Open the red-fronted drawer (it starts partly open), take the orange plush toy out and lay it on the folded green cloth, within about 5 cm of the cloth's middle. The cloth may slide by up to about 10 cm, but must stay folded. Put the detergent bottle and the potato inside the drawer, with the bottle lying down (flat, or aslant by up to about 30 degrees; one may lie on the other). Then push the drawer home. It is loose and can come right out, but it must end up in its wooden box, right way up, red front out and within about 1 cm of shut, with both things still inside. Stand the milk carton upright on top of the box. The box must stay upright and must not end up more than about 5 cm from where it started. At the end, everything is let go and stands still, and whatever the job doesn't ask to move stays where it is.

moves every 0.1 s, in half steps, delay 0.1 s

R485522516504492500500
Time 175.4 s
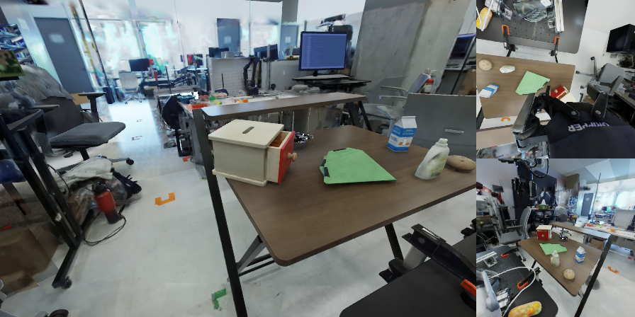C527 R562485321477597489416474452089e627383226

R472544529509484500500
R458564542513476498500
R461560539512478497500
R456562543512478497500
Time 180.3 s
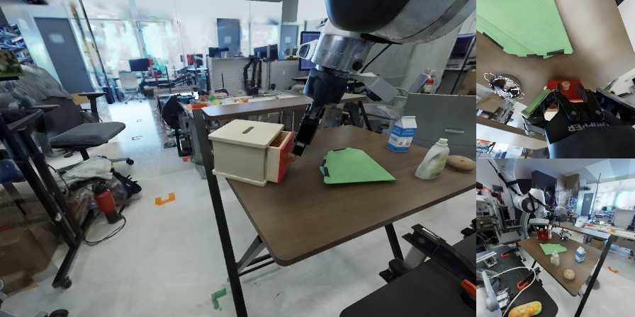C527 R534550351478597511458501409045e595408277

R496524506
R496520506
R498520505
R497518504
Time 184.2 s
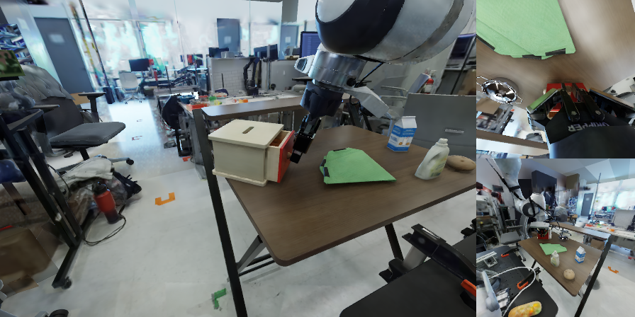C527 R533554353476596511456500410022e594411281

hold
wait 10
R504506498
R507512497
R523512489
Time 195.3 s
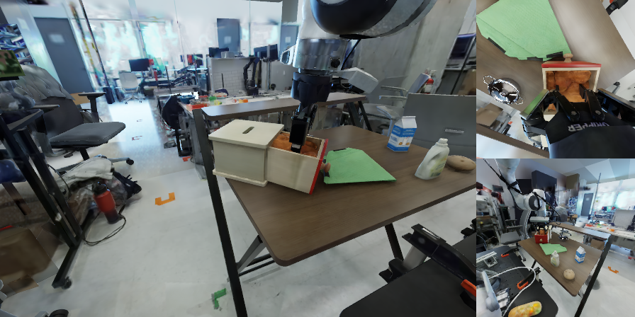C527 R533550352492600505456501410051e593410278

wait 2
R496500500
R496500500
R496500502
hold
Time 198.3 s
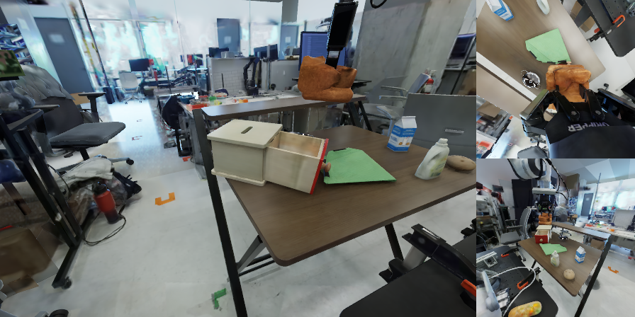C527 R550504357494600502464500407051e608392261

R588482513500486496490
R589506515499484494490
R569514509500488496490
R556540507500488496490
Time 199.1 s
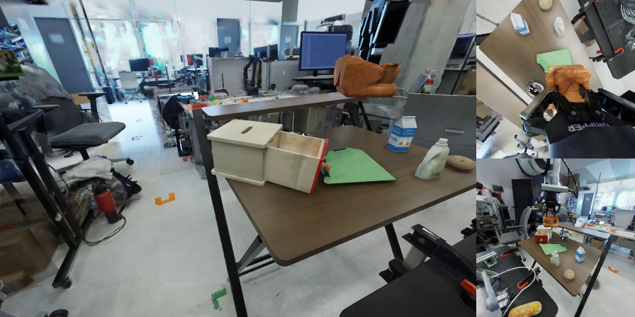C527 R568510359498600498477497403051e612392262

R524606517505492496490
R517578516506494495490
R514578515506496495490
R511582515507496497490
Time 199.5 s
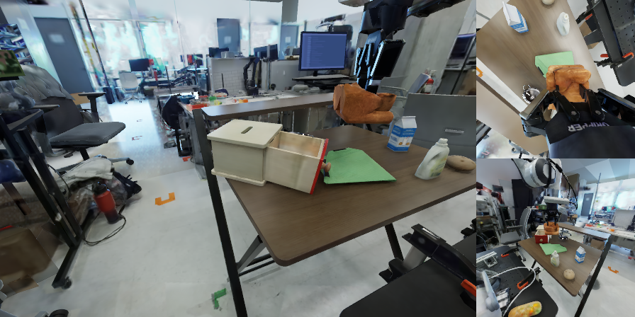C527 R570523360498600497479496402051e610396268

R511578515507496497490
R512584512507498497490
R512588512507498497490
R512586512507498497490
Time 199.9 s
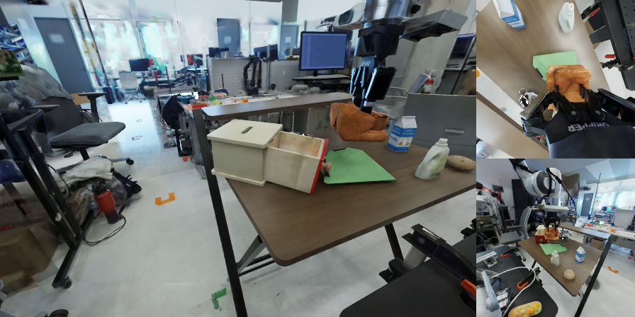C527 R570534360498600497480497402051e608400273

R512578512507498497490
R510568513507498497490
R510546513507498497490
R509536514507498497490
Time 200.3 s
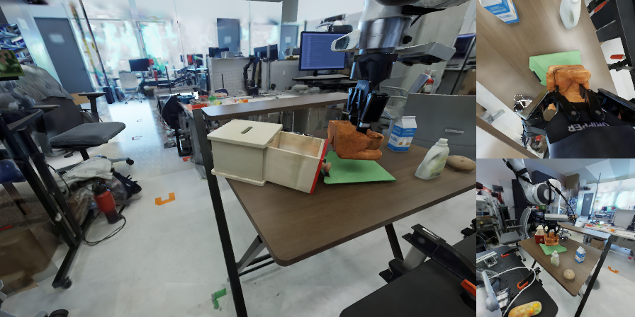C527 R570544360498600497480496402051e607403278

R510530515507498497490
R508530516507498497490
R508530516507498497490
R508530516507498497490
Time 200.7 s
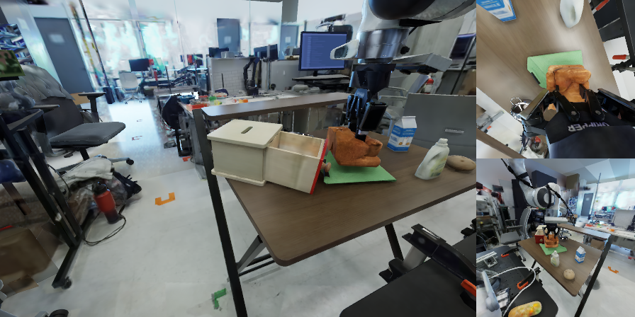C527 R570548359498600497480496402051e606405280

R509528518507498497490
R509528518507498497490
R507526519507498497490
R507520519507498497490
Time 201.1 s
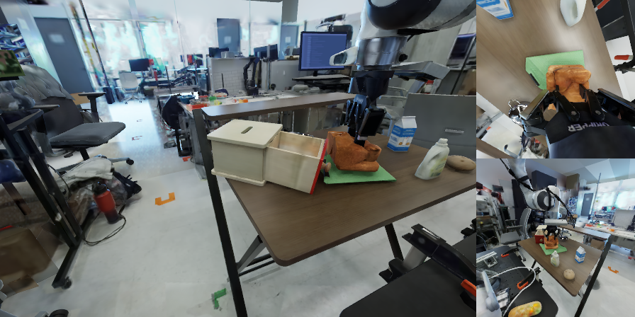C527 R571551359498600497480496402051e605407281

R506514517507498497490
R506510517507498497490
R508508516507498497490
R508508516507498497529
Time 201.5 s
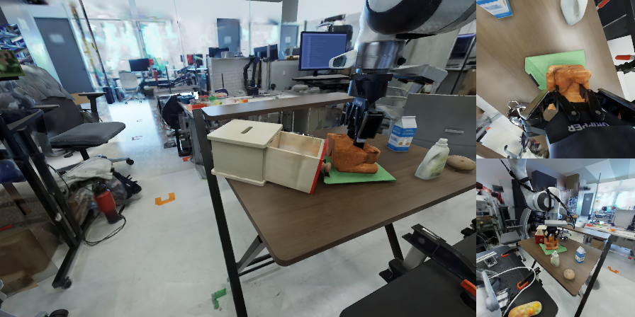C527 R571551360498600497480496402051e605407282

R508508516507498497529
R506508513505500497529
R503506507504502498521
R499504503504502498512
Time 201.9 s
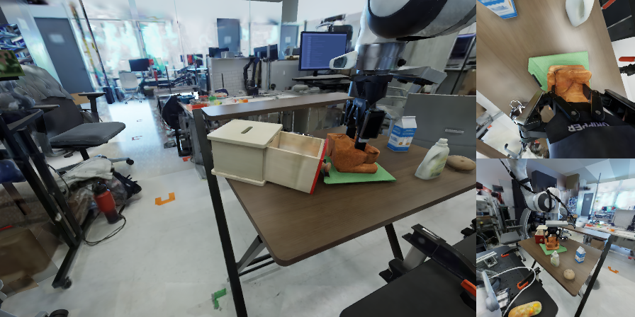C527 R572552361499600499482499402078e605408282

hold
hold
R498498496
hold
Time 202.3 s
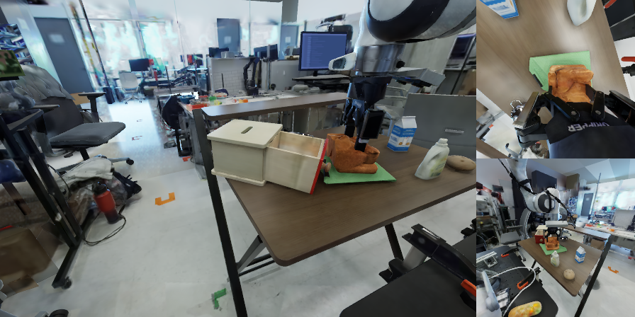C527 R571553362500600500481500402080e605408282

hold
hold
hold
hold
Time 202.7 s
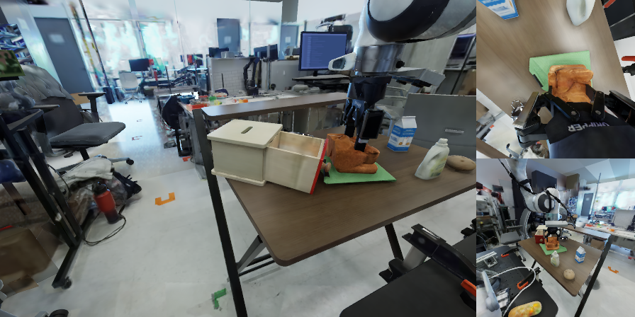C527 R571553362500600501481501402080e605408282

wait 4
R501464497
R499428498
R503416496492510493500
R507414488484522485500
R514428487478532477500
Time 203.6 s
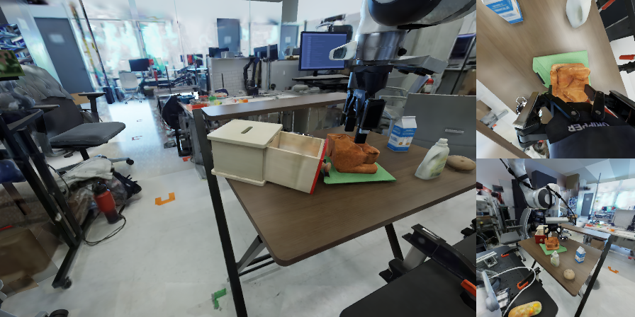C527 R572544362502600499477499403080e605405279

R519446493476536474500
R528462498476538472505
R536472501476540472505
R546484505474542473505
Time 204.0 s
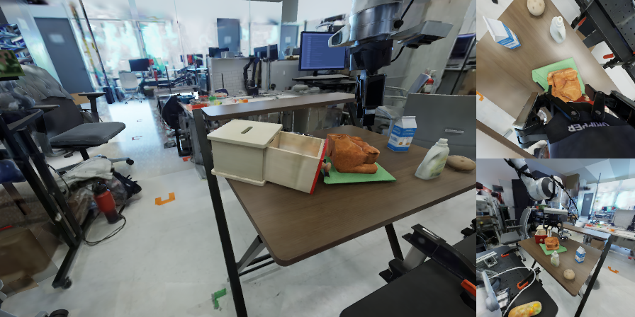C527 R576535360514598486458493410085e604404277

R554492506474542473500
R559502507473540471500
R559506507473540471500
R556510507473540471500
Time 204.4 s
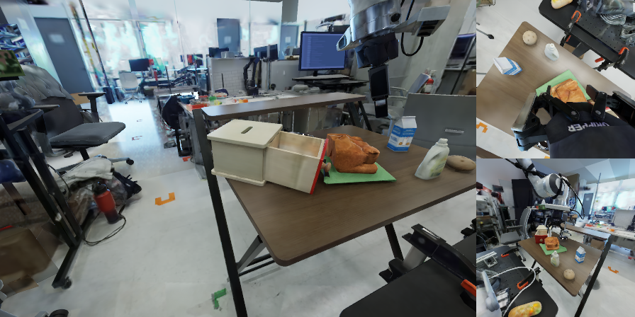C527 R586533359523593471438491422086e603408281

R554514507474542473500
R552516506472542473500
R551518505473542475500
R528516507478530486500
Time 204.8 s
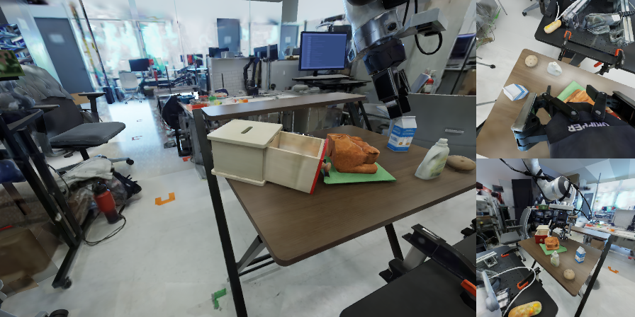C527 R597534358530584455422495438086e601415287

R521518508479530488500
R518516505480530490500
R517514503481530489500
R507512506485522496500
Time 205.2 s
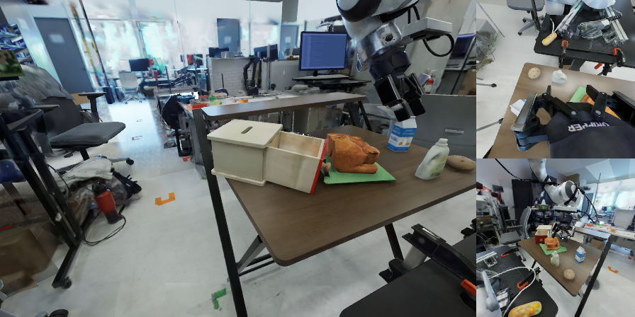C527 R604535358531578445414499449086e601423293

R504512503486518498500
R501510502487518500500
R500510500488518497500
R500510500488518499500
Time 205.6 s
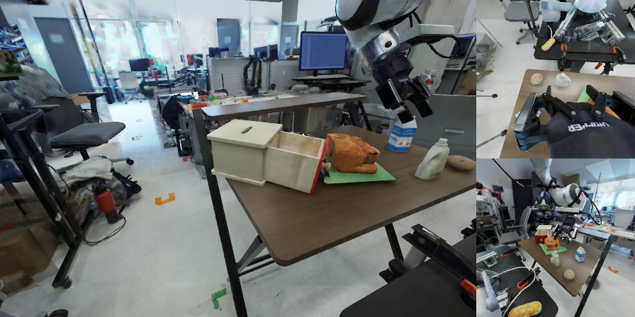C527 R607536358530574440410501456086e602428296

R500512500487516500500
R500512500487516500500
R498510501487516502500
R492510502491512504500
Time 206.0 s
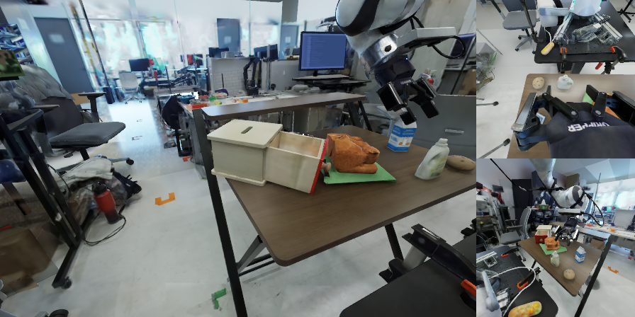C527 R610537358530571436408504461086e602431298

R487508502492508506500
R484506499493506508500
R481504498494506507500
R483504497494506507500
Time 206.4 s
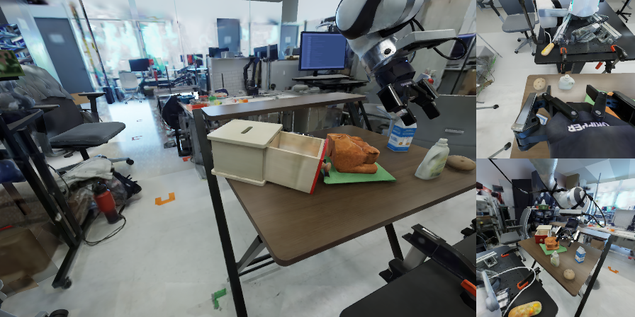C527 R610538359529570435407504463086e603434299

R483504497494506507500
R488504497494504507500
R493504499495502504500
R496504500
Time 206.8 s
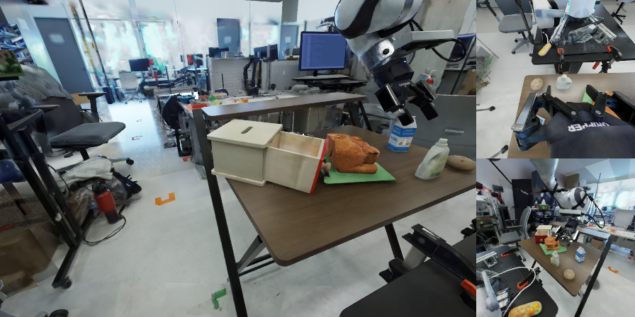C527 R609538358526570433406501465086e603435300

hold
hold
hold
hold
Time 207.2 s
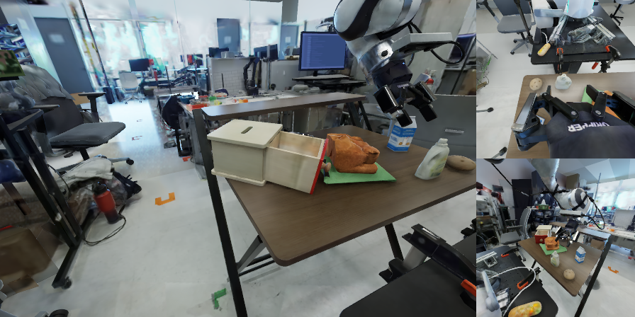C527 R608538358526569433406501465086e603436300

hold
hold
R504498498
hold
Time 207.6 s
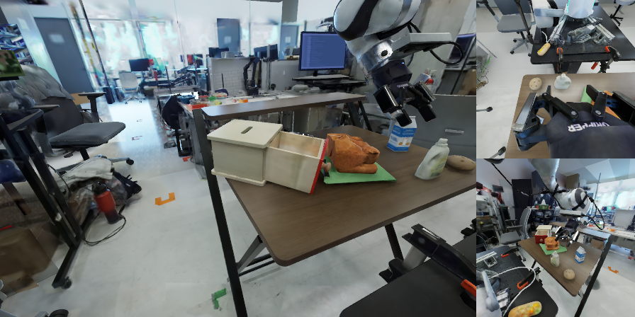C527 R608538358525569432406500465086e603436300

hold
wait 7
R506518484500502500500
R510540471500506500500
R514560460502508499500
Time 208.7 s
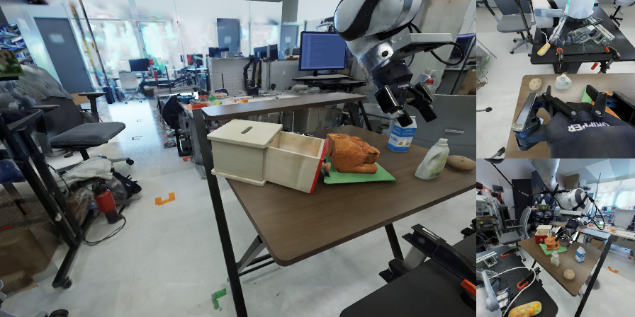C527 R609540357525569432406500465086e603436300

R515568457503508501500
R508552465504508500500
R503542470504508500500
R499534474504508500500
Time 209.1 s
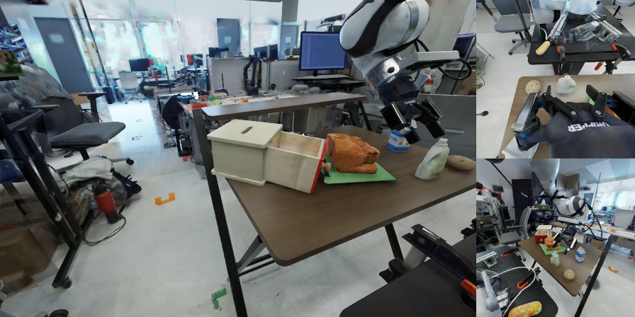C527 R612549352525568431406500466086e604436300

R498530477505508502500
R494524483504508500500
R496522486504506500500
R495520489506506499500
